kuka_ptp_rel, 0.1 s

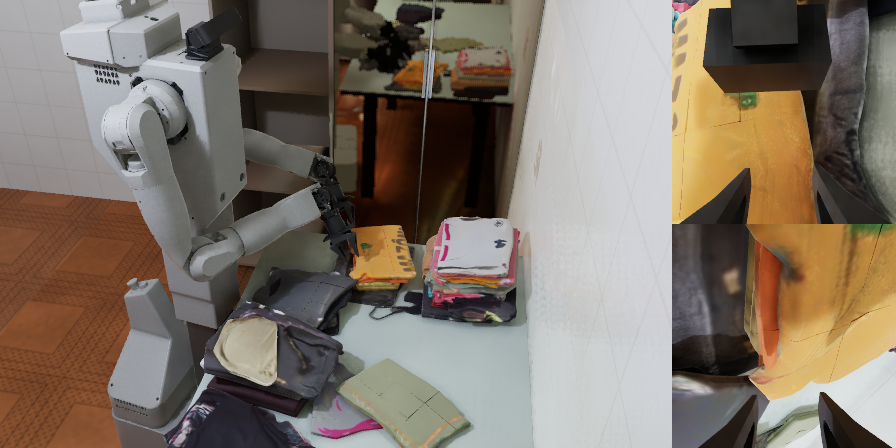R joints -12 1 60 86 115 -43 87, 445 158 103, 56 -22 -80, 81 33 48, 37. L joints -34 28 12 -110 -26 -9 46, 379 317 100, 57 -50 -65, -82 -30 -49, 38. Camera 962 -1461 1389, -27 78 -56, 94 33 0

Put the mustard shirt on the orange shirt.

R: PTP_REL {A1 0.34, A2 -0.38, A3 0.14, A4 1.89, A5 1.39, A6 0.29, A7 1.84}
R: GRIP(38.4)
L: PTP_REL {A1 -1.36, A2 0.02, A3 1.25, A4 -1.60, A5 0.61, A6 0.04, A7 0.32}
L: GRIP(37.9)
